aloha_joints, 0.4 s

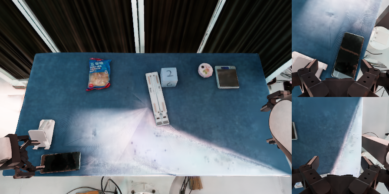R joints -5 -30 -10 -145 -6 116 32, 371 -357 318, 0 0 -100, -100 -3 0, 85. L joints 9 -18 36 -170 -24 144 83, 255 387 111, 18 -40 -90, -90 -44 2, 85. Camera 207 -9 870, 38 2 -93, 7 -100 1
[0.164, -0.318, 0.622, -2.968, -0.417, 2.511, 1.440, 1.00, -0.090, -0.517, -0.177, -2.537, -0.097, 2.020, 0.558, 1.00]

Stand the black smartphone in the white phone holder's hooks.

[0.006, -0.087, 0.848, -2.845, -0.602, 2.267, 1.939, 1.00, -0.090, -0.517, -0.177, -2.537, -0.097, 2.020, 0.558, 1.00]
